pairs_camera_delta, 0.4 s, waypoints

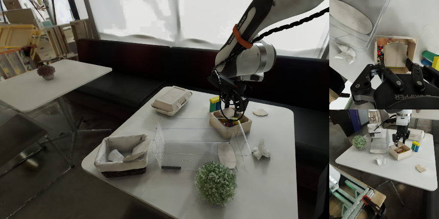R 298 10 807, 6 83 56, -35 -50 79, 63. Camera 573, -7 -83 -56

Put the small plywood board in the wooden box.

position x=-1 y=-1 z=+4 rotation rx=-0.1 ry=+0.6 rz=+0.0 grip=-40
